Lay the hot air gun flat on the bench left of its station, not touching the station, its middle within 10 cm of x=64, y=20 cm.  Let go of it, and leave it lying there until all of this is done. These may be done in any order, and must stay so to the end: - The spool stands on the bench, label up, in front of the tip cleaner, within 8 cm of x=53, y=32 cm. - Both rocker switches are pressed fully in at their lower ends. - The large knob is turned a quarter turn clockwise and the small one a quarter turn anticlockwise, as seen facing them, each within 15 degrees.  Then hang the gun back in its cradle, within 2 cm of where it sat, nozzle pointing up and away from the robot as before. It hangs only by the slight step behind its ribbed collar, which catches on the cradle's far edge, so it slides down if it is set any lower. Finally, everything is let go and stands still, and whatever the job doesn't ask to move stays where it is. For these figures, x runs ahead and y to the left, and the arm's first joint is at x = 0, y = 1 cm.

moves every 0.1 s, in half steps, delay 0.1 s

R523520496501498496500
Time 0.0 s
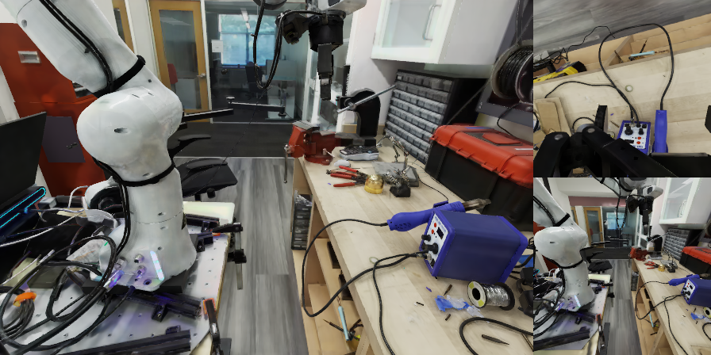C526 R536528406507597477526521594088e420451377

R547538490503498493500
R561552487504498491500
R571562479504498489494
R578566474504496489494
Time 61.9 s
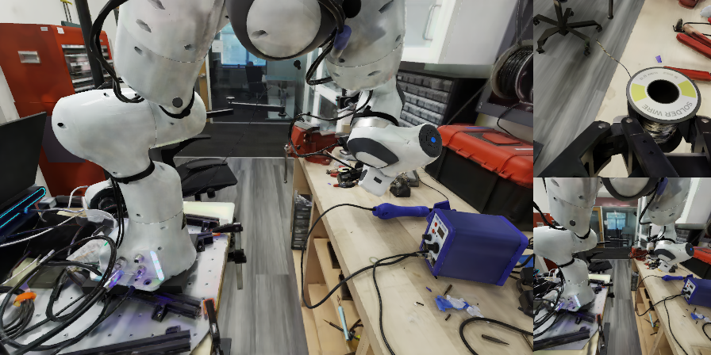C526 R567594440482563576594489532040e501480339

R538522603526520523490
R537518586521516518490
R537536572519514516490e553576520
R538548558516512513490
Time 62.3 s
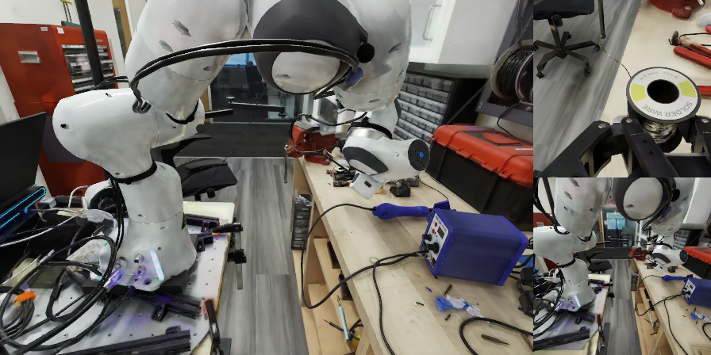C526 R566598451480555581597497526040e508488340

R538550548514512511490
R537550540513510507490
R536544533512508502490
R536538527512506500490
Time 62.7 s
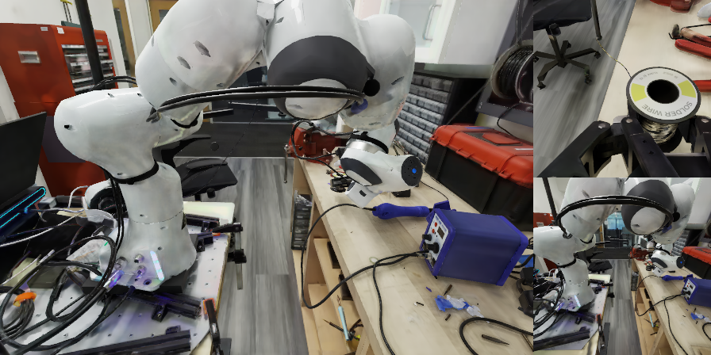C526 R567606455480553583597501523040e513495342

R534532525511504498490
R534526523511504498490
R532520522509502498490
R530518522509502498490
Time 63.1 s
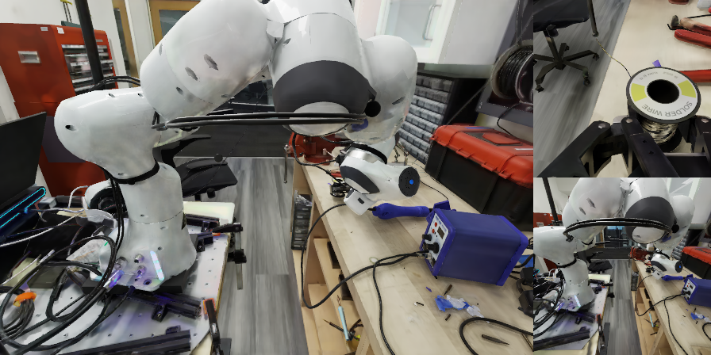C526 R567611456481551584598502521040e515500342

R528518522507502495490
R527520521507502495490
R527522521507502497490
R525518521507500497490
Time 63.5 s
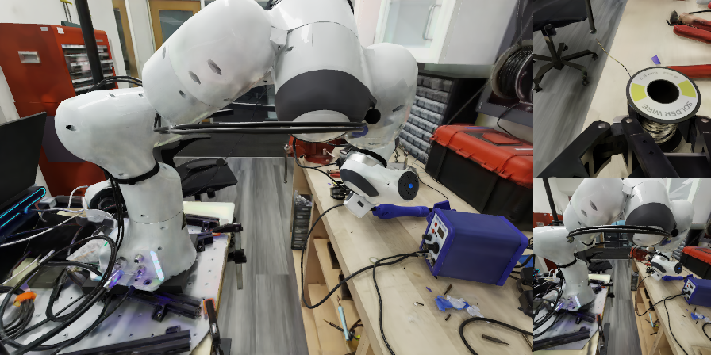C526 R568614456481551584598502521040e516502342

R527512519507500497490
R525508519507500497490
R523508519507500497490
R523508519507500497490
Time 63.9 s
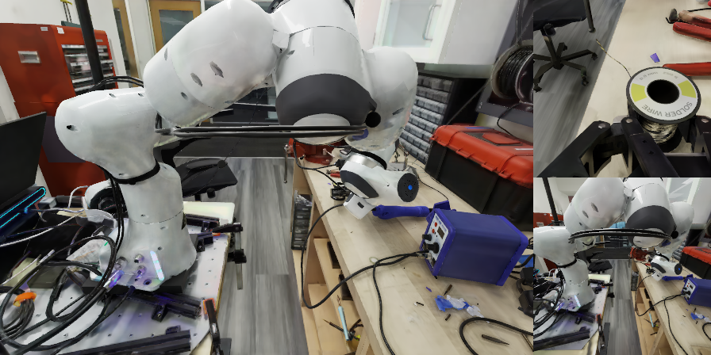C526 R568614456481551584598502521040e516503342

R523508519507500497490
R521508516507502497490
R514508511
R509506506
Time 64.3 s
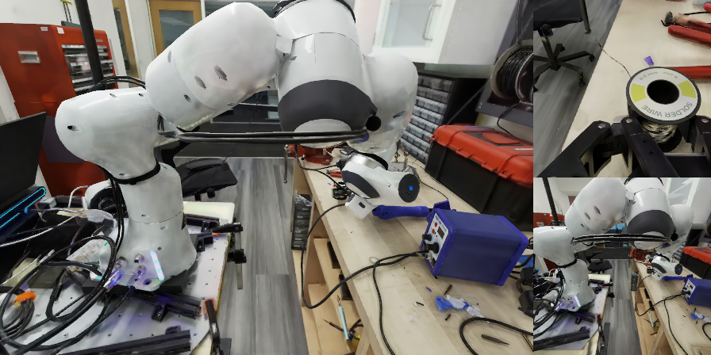C526 R570615458482549585598500521040e517505343

R504506499
R500500500
hold
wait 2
R500500500500500500531
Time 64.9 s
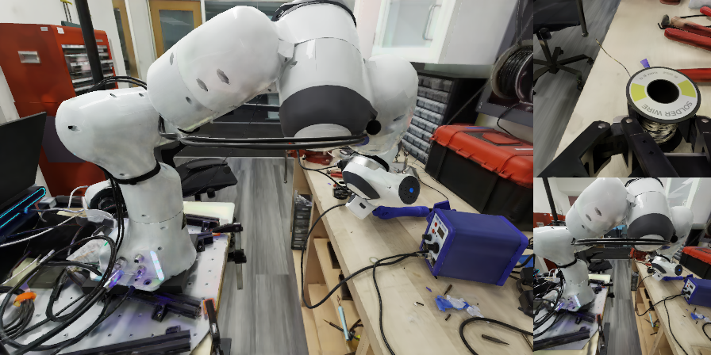C526 R571615459482548586598500520040e518506343

R500500500500500500532
R500500500500500500531
R498500498500500500522
R499498496498500500513
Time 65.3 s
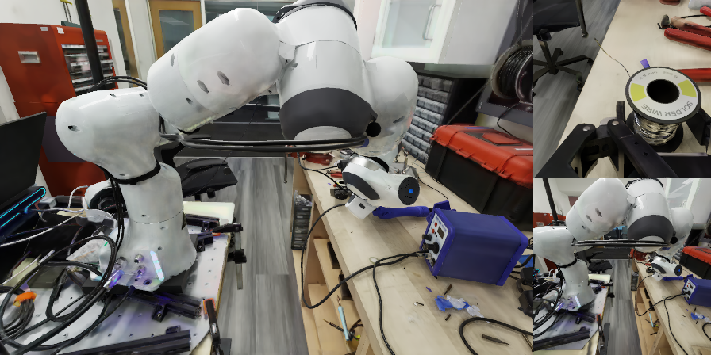C526 R571615459482548586598500520063e518506343

R499496496
R501496496
R499496496
R499496496
R498496498
R498496498
R498496498
R496498497
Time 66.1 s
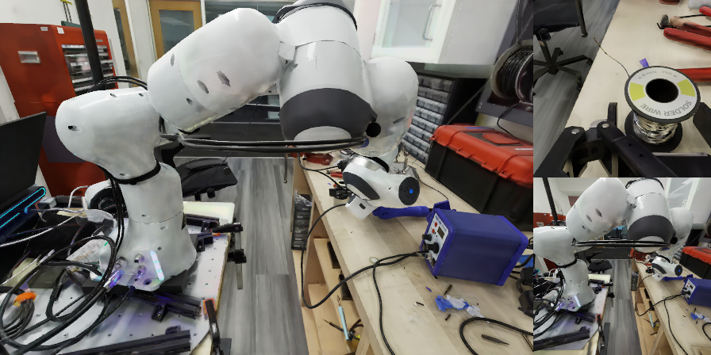C526 R571615459482548586598500520071e518506343

R500484478
R504470458
R506448438
R502428425
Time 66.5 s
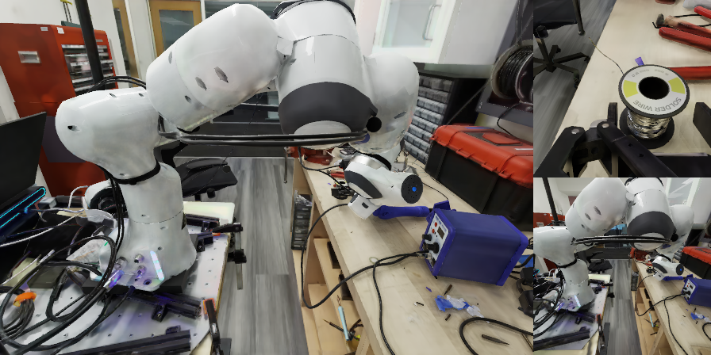C526 R573613457484549586598498520071e517504343

R500410425500490500500
R501400429496484497500
R502414447489472492500
R503430464482464486500
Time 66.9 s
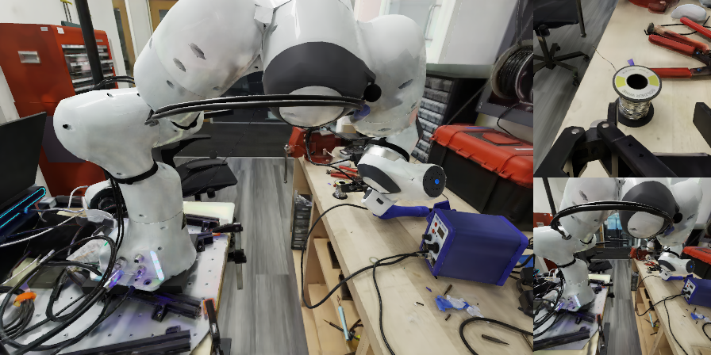C526 R577602446483550585597495523071e512496339

R510446479479458484500
R517458485479456482500
R523468486477456481500
R528474483477456479500
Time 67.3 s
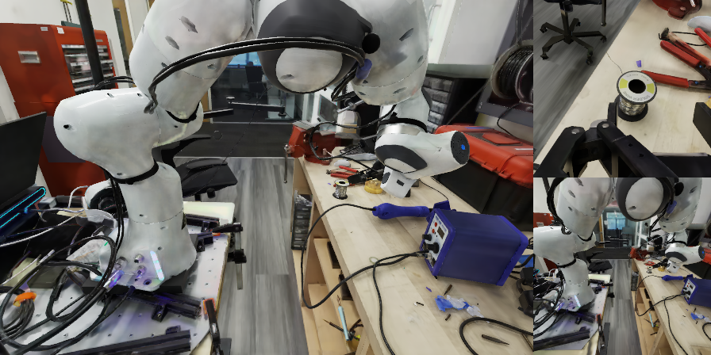C526 R579593443473559576590487542071e509488344

R528478479477456479500
R531480475477456479500
R532484471477454479500
R532488469480454478500
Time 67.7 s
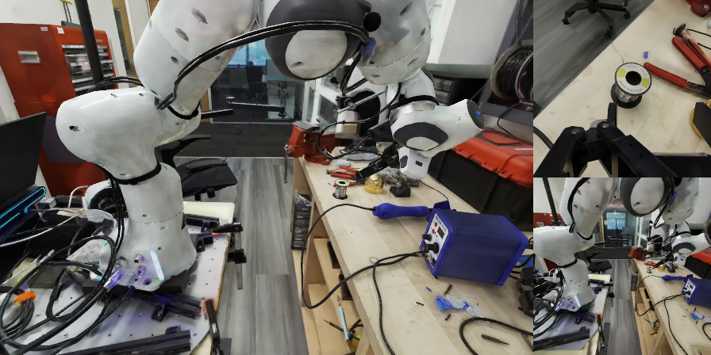C526 R583588442467571563577482561071e510486350

R535494466480454478500
R534498462480452478500
R536504458480452478500
R537508456480452478500
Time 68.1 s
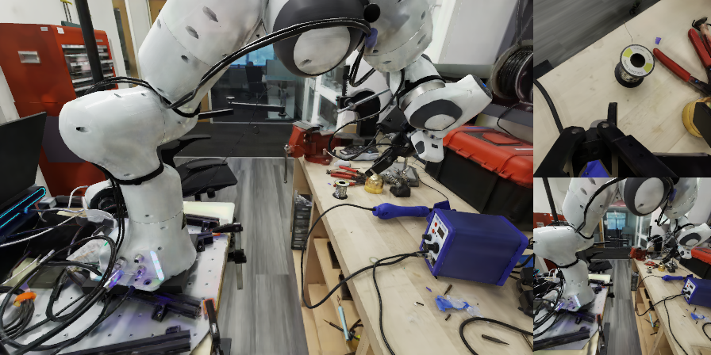C526 R587585440465581548560480578071e511485357

R537514454480454478500
R538520452479454480500
R538528448479454480500
R539532446477452479500
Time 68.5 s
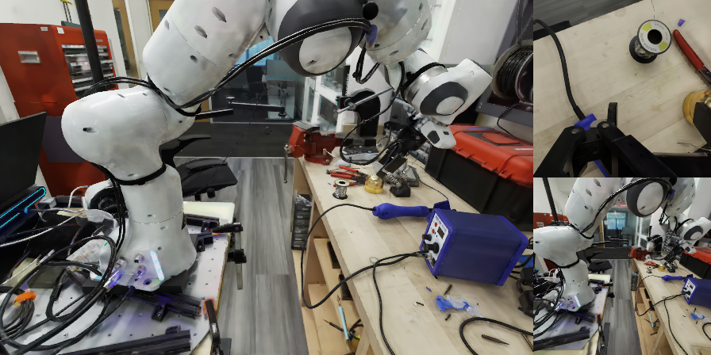C526 R593584436468589532539481590071e512486362

R539536446477452479500
R539536446479452480500
R536536448479456482500
R534536451483460485500
